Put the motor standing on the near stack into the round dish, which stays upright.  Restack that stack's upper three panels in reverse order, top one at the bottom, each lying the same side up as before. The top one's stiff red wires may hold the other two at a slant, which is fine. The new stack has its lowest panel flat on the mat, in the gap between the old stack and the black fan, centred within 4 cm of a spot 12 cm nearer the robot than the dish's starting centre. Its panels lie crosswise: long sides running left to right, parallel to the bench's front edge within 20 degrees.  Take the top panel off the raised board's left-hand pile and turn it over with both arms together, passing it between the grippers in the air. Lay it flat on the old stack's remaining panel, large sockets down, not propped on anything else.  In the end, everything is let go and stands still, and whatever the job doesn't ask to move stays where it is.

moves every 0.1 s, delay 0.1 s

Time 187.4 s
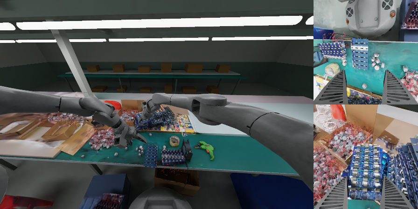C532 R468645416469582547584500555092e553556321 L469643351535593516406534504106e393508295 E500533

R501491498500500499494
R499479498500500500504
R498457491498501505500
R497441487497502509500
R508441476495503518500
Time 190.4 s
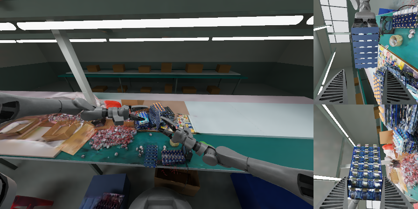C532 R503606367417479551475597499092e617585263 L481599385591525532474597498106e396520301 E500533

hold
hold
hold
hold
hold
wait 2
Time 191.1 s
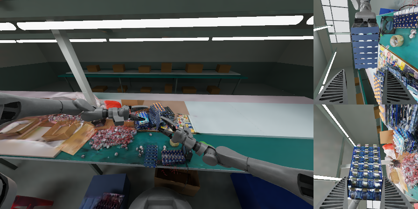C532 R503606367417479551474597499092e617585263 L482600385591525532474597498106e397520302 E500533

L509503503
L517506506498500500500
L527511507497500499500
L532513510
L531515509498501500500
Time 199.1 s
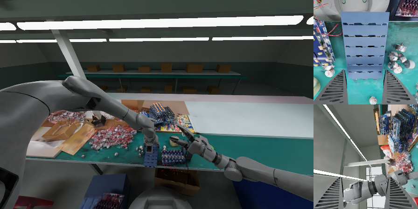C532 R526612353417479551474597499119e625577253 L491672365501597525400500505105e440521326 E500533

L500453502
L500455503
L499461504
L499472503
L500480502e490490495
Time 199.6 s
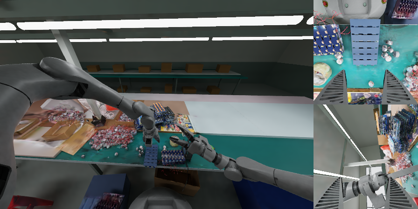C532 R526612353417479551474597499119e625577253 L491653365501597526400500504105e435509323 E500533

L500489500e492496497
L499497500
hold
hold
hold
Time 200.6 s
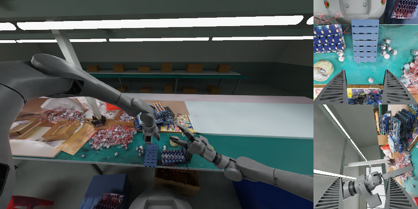C532 R526612353417479551474597499119e625577253 L491651365501597526400500504105e433508322 E500533

hold
hold
hold
hold
hold
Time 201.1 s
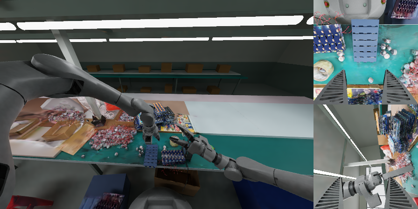C532 R526612353417479551474597499119e625577253 L491651365501597526400500504105e433508322 E500533

done
